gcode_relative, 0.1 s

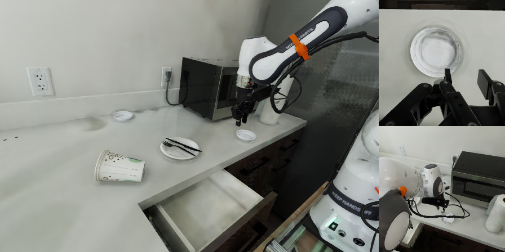R 432 -4 89, 1 -17 -98, -6 98 -17, 40. Camera -14 658 396, 70 -57 -42, -59 -80 11

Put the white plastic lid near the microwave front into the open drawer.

G91 G1 X-1.9 Y-1.6 Z-9.1 A0.0 B0.0 C0.0 S40.0
